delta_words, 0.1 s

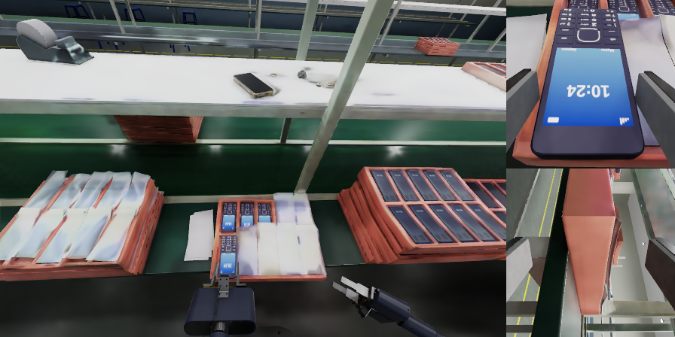R 341 731 141, -87 0 49, 0 -100 0, 68. L -46 644 163, -1 50 87, 100 -1 2, 56. Camera 754, 4 74 67, 100 -5 0

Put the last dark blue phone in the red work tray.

R left 3 up 4 tipaway 0 close 1 L left 2 down 2 away 5 tipnear 2 close 5
